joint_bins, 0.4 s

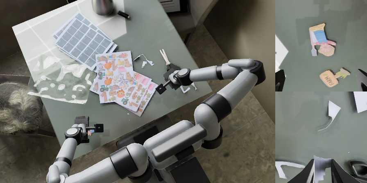R joints -61 70 -95 -125 -8 37 -43, 279 -213 55, 0 -1 -100, 98 19 0, 20. L joints -66 80 -99 -111 -19 4 -42, 265 318 56, 1 0 -100, -91 41 -1, 86. Camera 33 128 1391, 21 -11 -97, -46 -89 0

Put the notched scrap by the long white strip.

144 74 191 192 133 163 96 22 128 128 128 128 128 128 128 249
